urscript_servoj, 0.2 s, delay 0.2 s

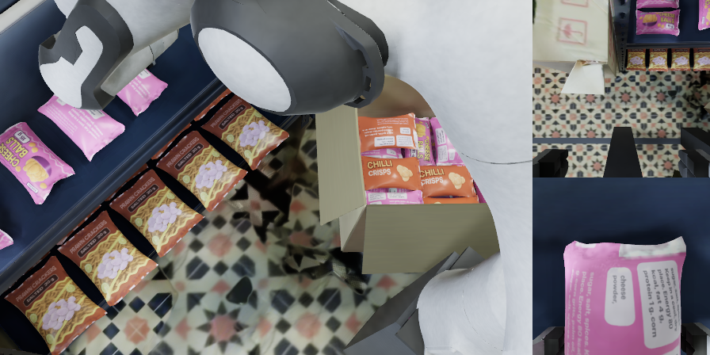R joints 11 45 -4 -103 5 148 48, 639 -202 575, 0 0 -100, 0 -100 0, 78. L joints 1 -38 0 -159 0 120 45, 329 272 868, 0 1 -100, 0 -100 -1, 78. Camera 139 -9 1316, 26 -28 -93, -73 -69 0
servoj([0.1870, 0.7881, -0.0765, -1.7954, 0.0957, 2.5801, 0.8319]) # right
rq_move(0) # right
servoj([0.0106, -0.6679, -0.0071, -2.7699, 0.0041, 2.0991, 0.7866]) # left
rq_move(0) # left

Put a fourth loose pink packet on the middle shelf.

servoj([0.1975, 0.6918, -0.0834, -1.8874, 0.0944, 2.5735, 0.8348]) # right
